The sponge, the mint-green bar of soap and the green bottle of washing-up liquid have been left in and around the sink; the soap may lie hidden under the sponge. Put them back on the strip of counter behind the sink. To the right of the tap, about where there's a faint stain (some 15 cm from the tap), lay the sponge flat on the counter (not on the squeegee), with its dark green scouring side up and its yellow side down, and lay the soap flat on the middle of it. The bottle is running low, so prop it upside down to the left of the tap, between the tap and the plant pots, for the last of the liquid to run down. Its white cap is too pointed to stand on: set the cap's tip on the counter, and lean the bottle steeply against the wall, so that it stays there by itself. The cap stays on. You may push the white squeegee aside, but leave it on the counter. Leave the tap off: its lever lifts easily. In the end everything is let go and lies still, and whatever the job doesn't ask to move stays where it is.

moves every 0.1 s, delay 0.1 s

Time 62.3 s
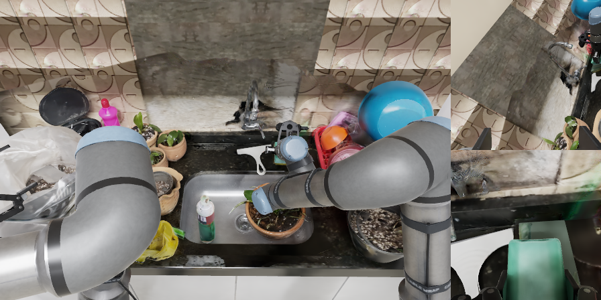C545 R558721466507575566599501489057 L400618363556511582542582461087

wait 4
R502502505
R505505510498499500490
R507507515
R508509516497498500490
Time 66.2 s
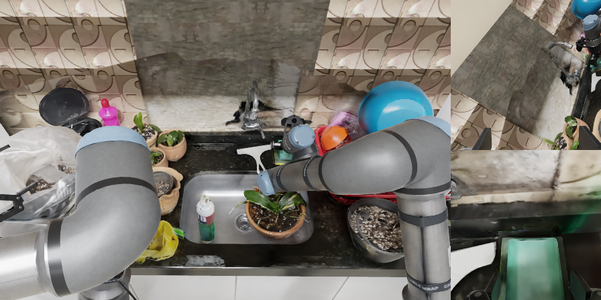C545 R565729479503580560600500494072 L400618363556511582542582461087

R500484485500501500506
R500484483500502500506
R500484483500502500506
R500486485500502500512
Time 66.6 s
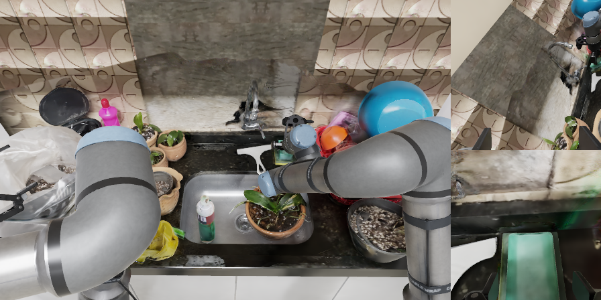C545 R565725475504580560600500493077 L400618363556511582542582461087

R500489488500502500510
R500492491500502500510
R500494493500502500510
R499495495
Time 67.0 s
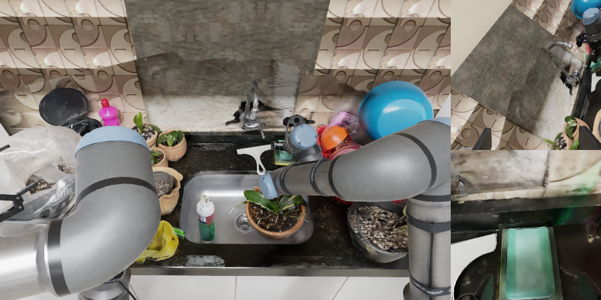C545 R565723472505580560600500492087 L400618363556511582542582461087

R499496496
R499496496
R499496496
R500496496
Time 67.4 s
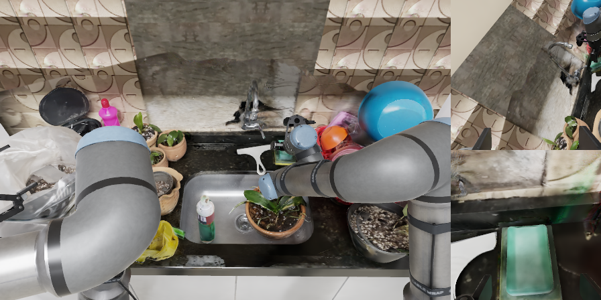C545 R565722471506580560600500491088 L400618363556511582542582461087

R500496496
R500497496500501500500
R499497496
R499497497
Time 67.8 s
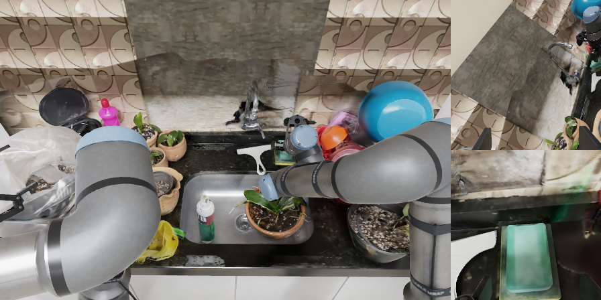C545 R566721470506580560600500490088 L400618363556511582542582461087

R499496497
R499496497500501500500
R500497498
R500497498
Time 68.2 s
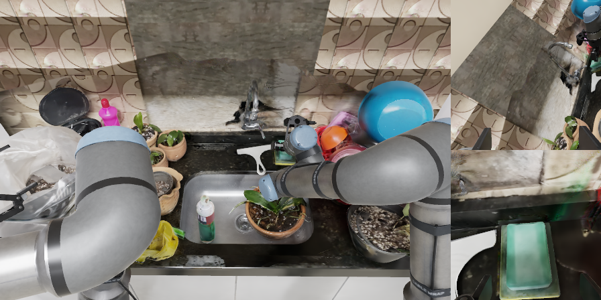C545 R565721469507580560599500490088 L400618363556511582542582461087

R500498499
hold
hold
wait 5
R500499499500501500500
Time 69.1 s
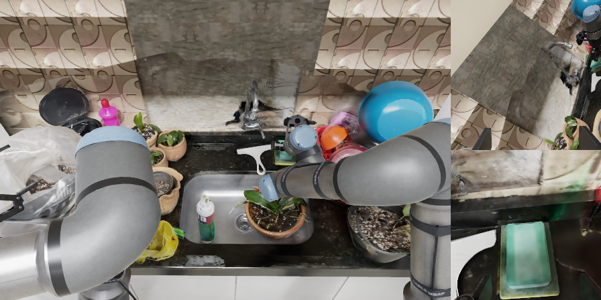C545 R566720469507580560599500489088 L400618363556511582542582461087

R501497497500503499500
R502494493501507497500
R505489488502510495500
R507483483503514493500
R509476478505518491500
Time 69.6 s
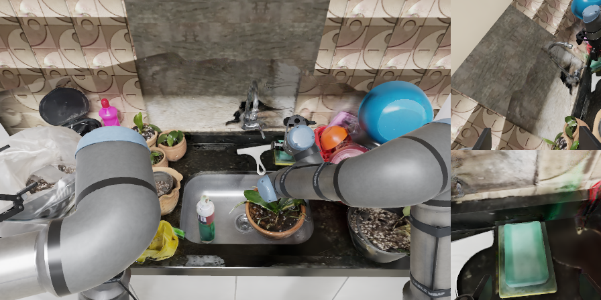C545 R566719467511579560599498484088 L400618363556511582542582461087

R511468473508521489500
R513458469512523487500
R513448466516524485500
R512437465521523484500
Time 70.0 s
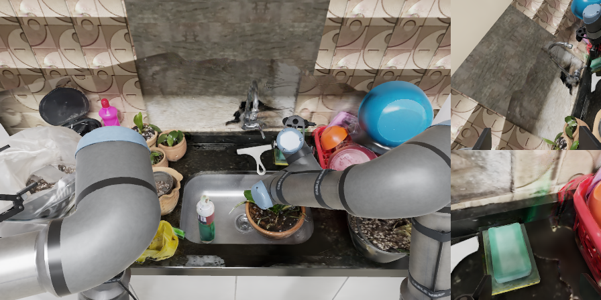C545 R569712461528574561594491468088 L400618363556511582542582461087

R510427464525522483500
R506417463530519483500
R501409463534516484500
R495403463538512485500
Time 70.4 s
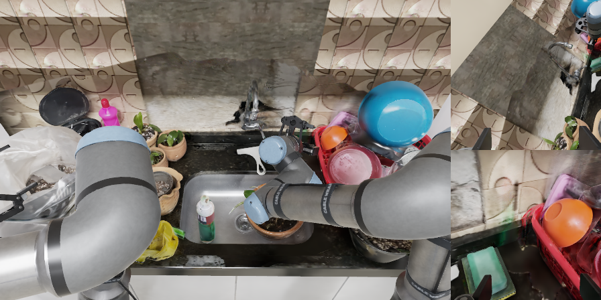C545 R571695453549556567585487448088 L400618363556511582542582461087

R487398463541507486500
R480397463543503488500
R473398463543498489500
R467401463543494491500
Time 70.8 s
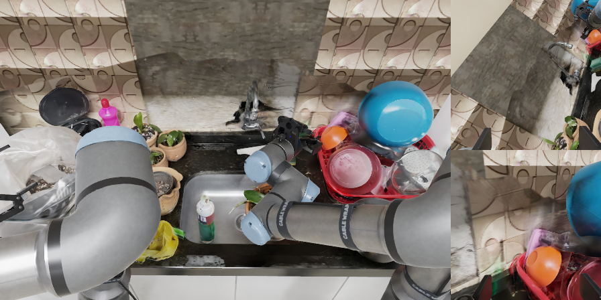C545 R569671444560526576579497438088 L400618363556511582542582461087

R463408464541490493500
R461416464537488494500
R462426466533487495500
R465438469528487496500
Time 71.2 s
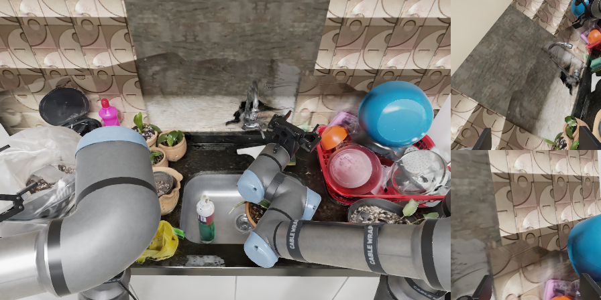C545 R561648435556494583583512445088 L400618363556511582542582461087

R470451474523489497500
R477466481516491498500
R485479488510494499500
R491488493506496500500
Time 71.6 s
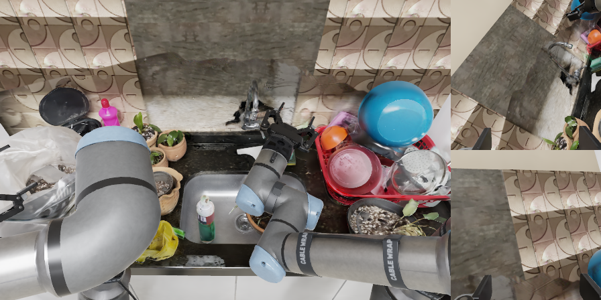C545 R554635428547476585588521457088 L400618363556511582542582461087

R496494496503498500500
R498498498
hold
hold
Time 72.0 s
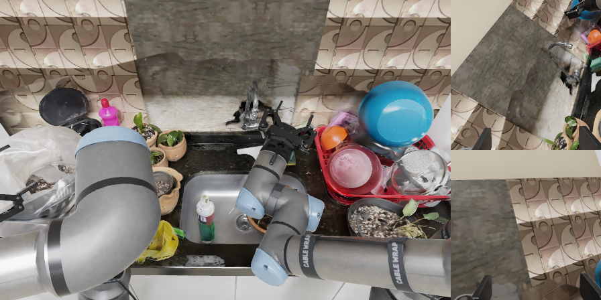C545 R553633427545473585589522460088 L400618363556511582542582461087

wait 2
R499500500501500499500
R496500500502499497500
R490500500504497494500
R483500500507494490500
R473502499510490486500
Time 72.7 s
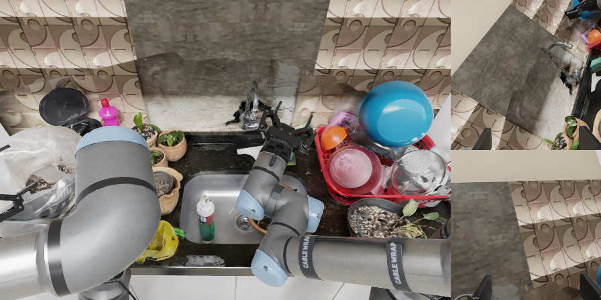C545 R552633427544470585590521461088 L400618363556511582542582461087

R462506499511486482500
R449513498512480479500
R437523496510474477500
R426537494507467476500
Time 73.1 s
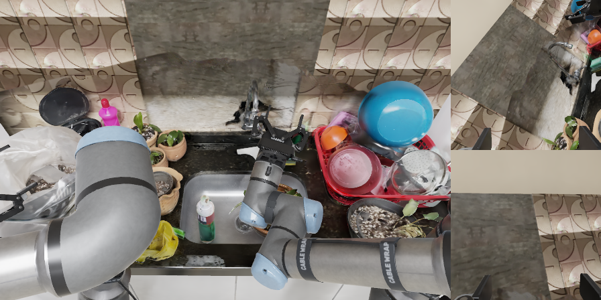C545 R543634426530457585595512473088 L400618363556511582542582461087

R417554490502460476500
R411572485496455476500
R411591478489452477500
R433577480489463483500
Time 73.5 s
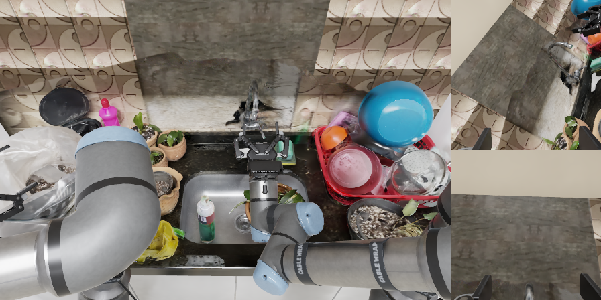C545 R524644423493450586600492503088 L400618363556511582542582461087

R438589473482462484500
R445599466476462485500
R450613456470461485500
R464592463475470488500
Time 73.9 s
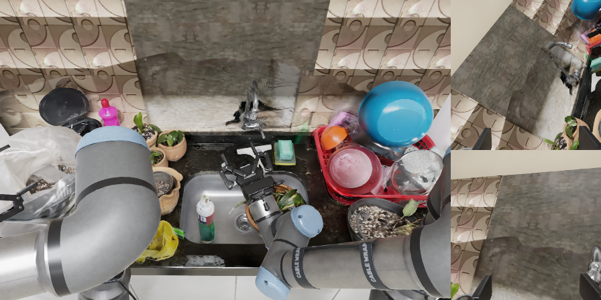C545 R507666417457465583590481538088 L400618363556511582542582461087

R472596457471472489500
R481595453469474489500
R487596448466476489500
R493590447466479490500
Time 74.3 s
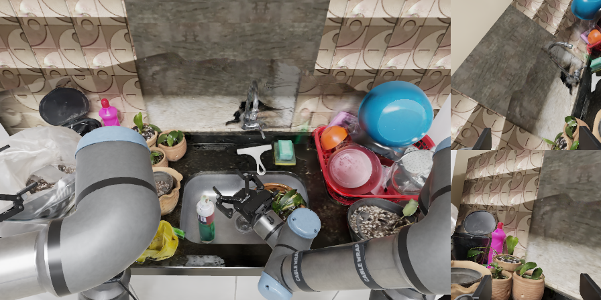C545 R499689407434489574575484564088 L400618363556511582542582461087

R499577452470483491500
R502557463477488493500
R502537475485493496500
R502521486491496497500
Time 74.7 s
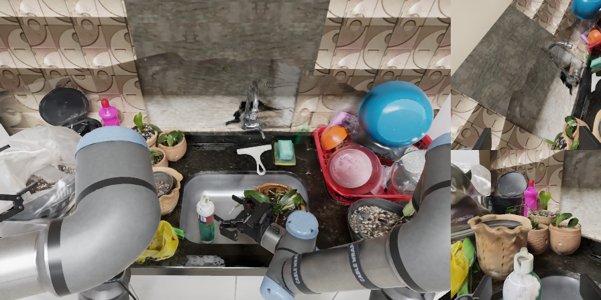C545 R498708395423512563563496577088 L400618363556511582542582461087

R502511493495498499500
R501506497
R501503499
R501502500
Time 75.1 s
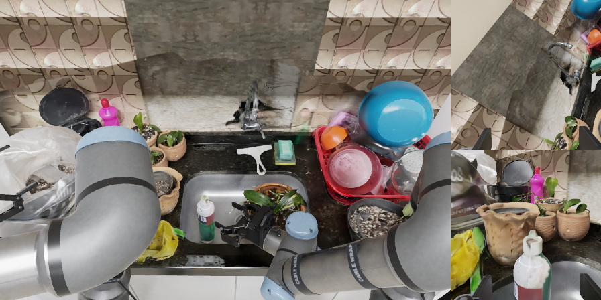C545 R498712392422517560561500579088 L400618363556511582542582461087

hold
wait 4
R497504503
R494509505
R492513507
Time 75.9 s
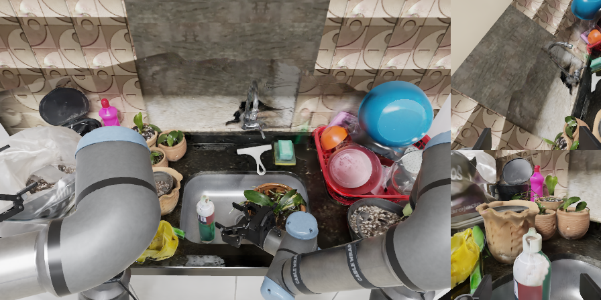C545 R499713393422518560561500579088 L400618363556511582542582461087

R490514508
R489516508
R488517509
R488518509
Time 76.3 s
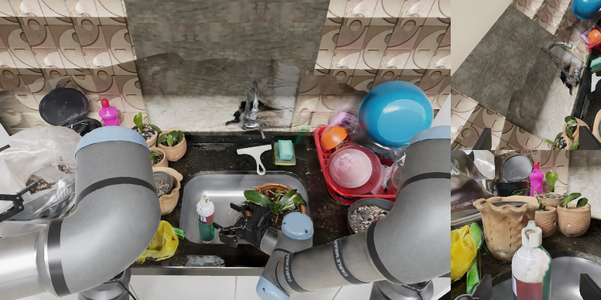C545 R497716394422518560561500579088 L400618363556511582542582461087

R487518509
R490515507
R489515508
R489515508
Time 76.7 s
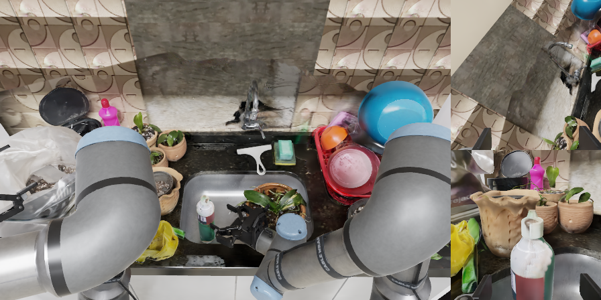C545 R494721396422518560561500579088 L400618363556511582542582461087

R487515509
R487516510
R489512508
R488512509
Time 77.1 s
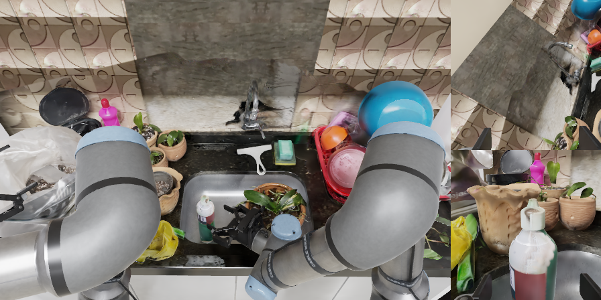C545 R491725398422518560561500579088 L400618363556511582542582461087

R487511510
R488510509
R487509510
R486509511
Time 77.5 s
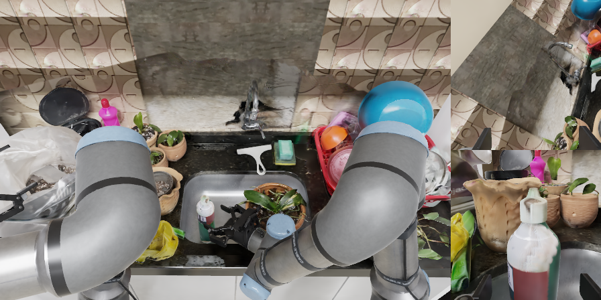C545 R489728400422518560561500579088 L400618363556511582542582461087

R487507510
R486507511
R485507512
R487506510
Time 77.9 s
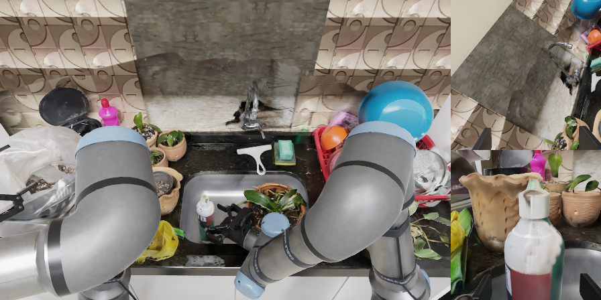C545 R485730403422518560561500579088 L400618363556511582542582461087

R490505507
R493503504
R496501502
R498500501
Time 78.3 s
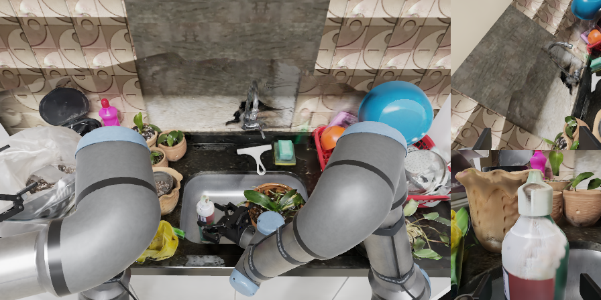C545 R483731405422517560561500579088 L400618363556511582542582461087

R498500500500500500460
R499500500500500500460
R499500500500500500460
hold
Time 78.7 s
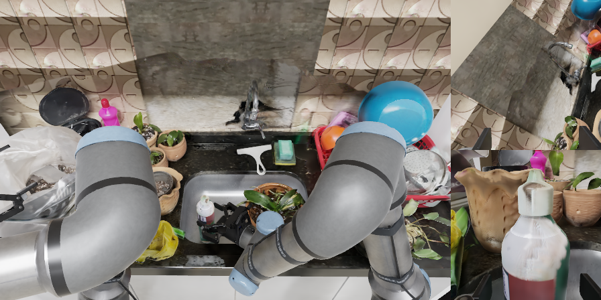C545 R483731405422518560561500579082 L400618363556511582542582461087

R499500500500500500460
R499500500500500500460
R500500500500500500460
R500500500500500500460
